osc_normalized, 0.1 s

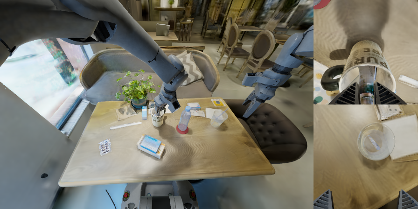R 472 -489 233, 0 0 -100, 88 -48 0, 95. L 540 5 149, 26 19 -95, -59 80 0, 22. Base. Camera 58 23 685, 71 0 -70, -1 -100 0

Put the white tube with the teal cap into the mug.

[0.000, 0.000, 0.000, 0.000, 0.000, 0.000, -0.59, 0.000, -0.001, -0.015, 0.000, 0.000, 0.000, 0.69, 0.000, 0.000, 0.000]
